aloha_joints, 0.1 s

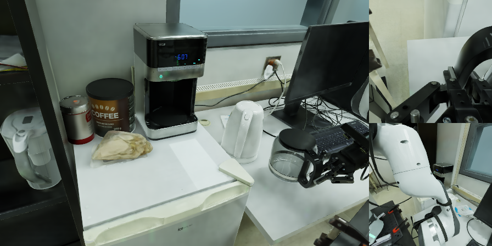R joints -31 39 -23 -129 62 106 5, 333 -198 122, 33 75 -58, 93 -35 8, 16. Camera 163 500 657, 66 -53 -54, -59 -80 7
[-0.543, 0.673, -0.397, -2.249, 1.085, 1.845, 0.086, 0.18]

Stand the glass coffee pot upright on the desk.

[-0.592, 0.764, -0.368, -2.196, 1.079, 1.768, 0.069, 0.00]
